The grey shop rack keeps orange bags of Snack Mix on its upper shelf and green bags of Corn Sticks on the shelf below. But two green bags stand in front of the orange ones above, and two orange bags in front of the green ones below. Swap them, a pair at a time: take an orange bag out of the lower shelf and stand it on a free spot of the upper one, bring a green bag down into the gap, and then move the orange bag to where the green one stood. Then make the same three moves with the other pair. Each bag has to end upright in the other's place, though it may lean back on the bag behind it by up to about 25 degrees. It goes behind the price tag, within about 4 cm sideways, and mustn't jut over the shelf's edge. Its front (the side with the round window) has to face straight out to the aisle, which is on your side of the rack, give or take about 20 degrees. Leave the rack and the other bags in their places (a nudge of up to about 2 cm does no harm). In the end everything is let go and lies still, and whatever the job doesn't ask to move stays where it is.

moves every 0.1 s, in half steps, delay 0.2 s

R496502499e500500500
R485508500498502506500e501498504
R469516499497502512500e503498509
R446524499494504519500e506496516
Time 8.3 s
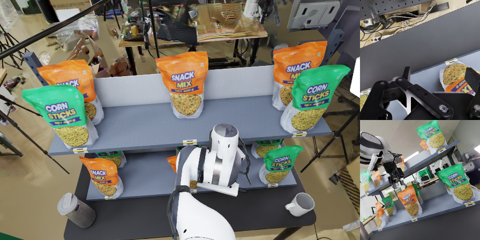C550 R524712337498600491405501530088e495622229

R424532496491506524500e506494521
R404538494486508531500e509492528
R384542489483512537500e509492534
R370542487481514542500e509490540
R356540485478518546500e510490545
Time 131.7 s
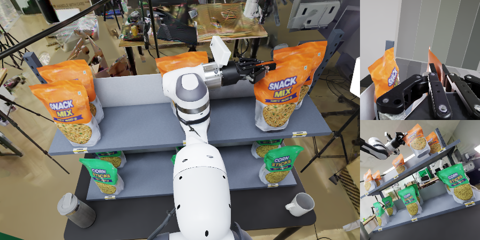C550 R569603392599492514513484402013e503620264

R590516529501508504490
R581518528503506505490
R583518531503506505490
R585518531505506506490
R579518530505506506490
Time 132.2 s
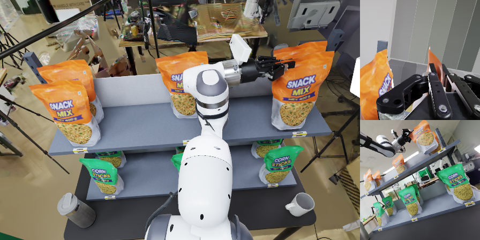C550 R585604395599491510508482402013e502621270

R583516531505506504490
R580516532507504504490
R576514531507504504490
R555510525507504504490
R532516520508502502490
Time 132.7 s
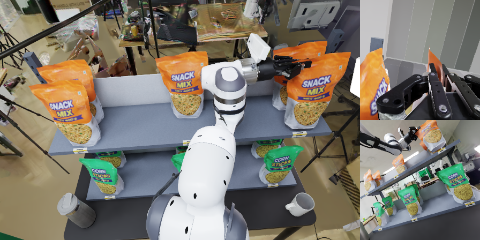C550 R600607398599492507505481402013e501624280

R512524514508500502490
R503528511509500505490
R502528507509498505490
R504528501508498507490
R505528497508498507490
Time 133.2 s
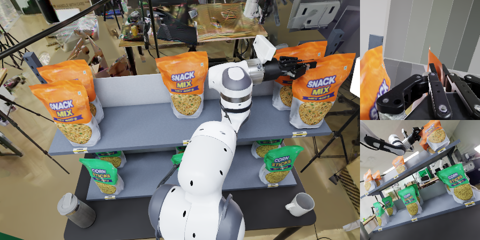C550 R605610401599490505503480402013e501626286

R499528496509498505490
R495526494510498503490
R489524495508498502490
R483520495506498500490
R481516492506500500490
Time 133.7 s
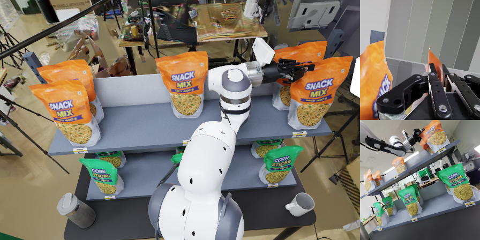C550 R606614402599491505503481402013e500626286

R484512489508500500490
R489510486508502500490
R492506483508502502490
R492504483508502502490
R492504483508502502490
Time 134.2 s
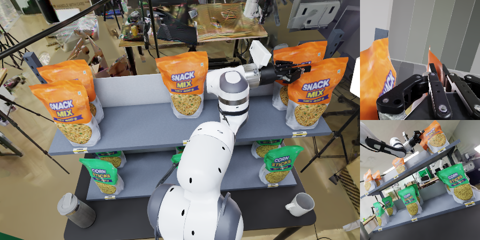C550 R604615403599490506504481402013e500626286

R492504483508502502490
R494504484506502502490
R496504486
R498504491
R500506494
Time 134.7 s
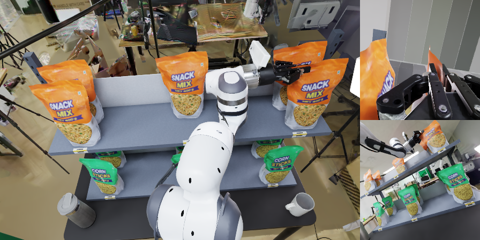C550 R603615402599489505503483401013e500626286

R499506498
R500506500
R500506500
R499508502
R499506502
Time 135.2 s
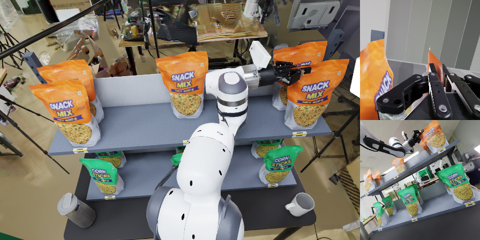C550 R603615401599490505503484401013e500625284

R499506502499500502539
R500506500499500502539
R500506500499500502538
R502506501499500502529
R502504499499500502521
R502502501499500502512
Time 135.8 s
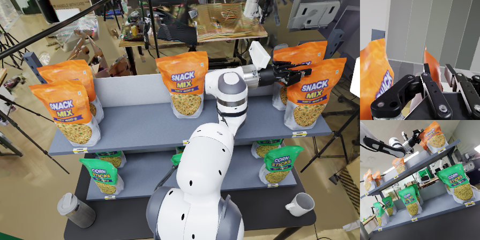C550 R603616401599490505504484401035e500625284

hold
hold
hold
hold
hold
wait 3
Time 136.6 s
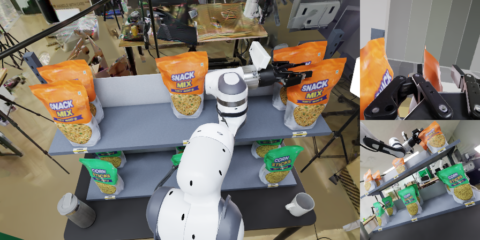C550 R603616401599490505503484401052e500625284

R481498501500498500537
R460498501500496500537
R432498498500494500535
R410500494501492498526
R425498492501494498518
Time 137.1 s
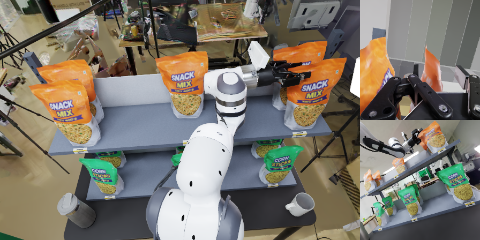C550 R601616401599491506504484401067e500625283

R422498487499492496509
R426498482499492496500
R425498480499492496500
R441498482499492496500
R456496472500494494500
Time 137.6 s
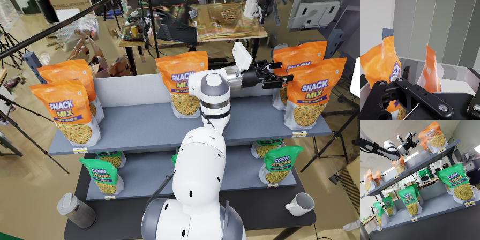C550 R587616401599492509508484402089e499623277

R471496464500496494500
R478496460502498494500
R480496463502498494500
R480496469502498494500
R481496473502496494500
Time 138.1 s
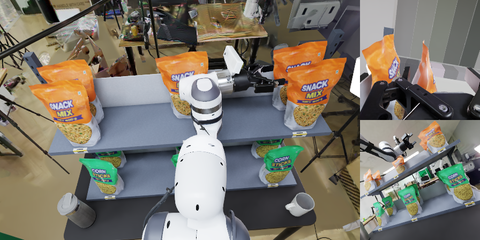C550 R580616397599493511509484402089e501621271

R482496476502496494500
R483494478502498492500
R483494478502498492500
R486494483502498492500
R489494488502498492500
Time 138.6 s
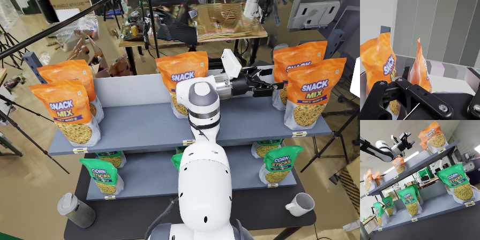C550 R578617392599493511510484402089e503620266

R492492491502498492500
R493492494502498492500
R495492496502498492500
R494492498502498492500
R494494498504500495500
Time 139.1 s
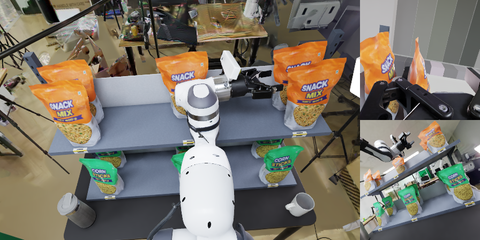C550 R577617391599493512510483402089e504620264

R498496499
hold
hold
hold
hold
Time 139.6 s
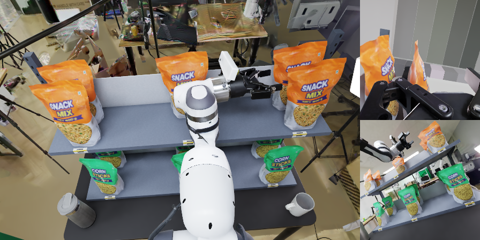C550 R576616390599491512510484402089e505620263

hold
hold
hold
hold
hold
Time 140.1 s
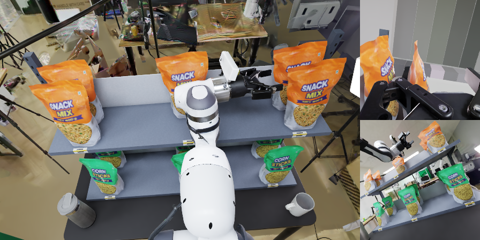C550 R576616390599490512510485402089e505620263

hold
hold
hold
hold
hold
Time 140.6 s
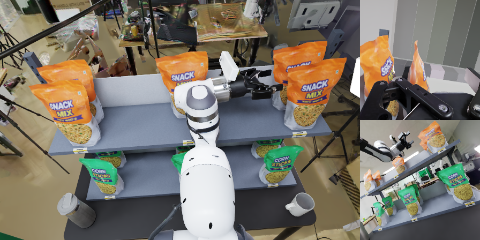C550 R576616390599490512510485402089e505620263

hold
hold
hold
hold
hold
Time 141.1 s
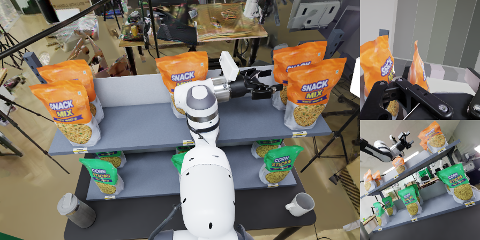C550 R576616390599490512510485402089e505620263

done
